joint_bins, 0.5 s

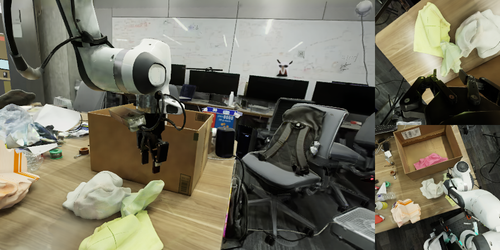R joints -9 12 -3 -137 0 150 29, 494 -101 169, 0 0 -100, 65 76 0, 59. Camera 3 -264 436, 96 12 -25, 15 -99 9

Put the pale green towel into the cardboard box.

130 128 126 128 129 128 128 177
